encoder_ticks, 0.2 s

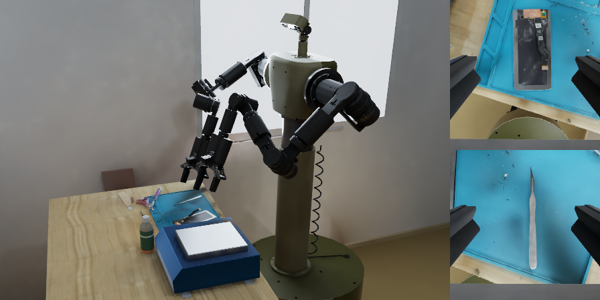R joints -29 101 26 -68 32 86 46, 490 8 72, 40 15 -90, 32 -95 -1, 78. L joints -133 -96 160 -102 -18 119 -91, 473 170 135, 38 8 -92, 27 -96 2, 78. Camera 943 1679 859, -32 -88 -34, -94 34 0
1715,3196,2344,1280,2411,3028,2572,78,531,957,3863,882,1844,3400,1013,78

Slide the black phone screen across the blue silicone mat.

1717,3197,2346,1290,2414,3028,2566,38,547,963,3907,868,1886,3395,991,78
